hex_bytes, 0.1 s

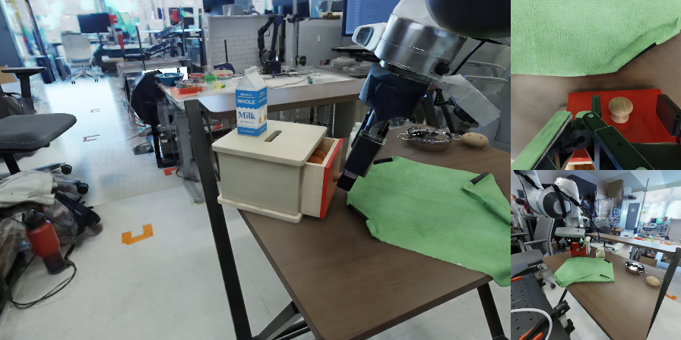R 139 220 401, -27 96 11, -42 -2 -91, 58. Camera 284, -1 46 89, 100 2 0

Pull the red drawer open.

7FE7FD80D7F27F37FC87C
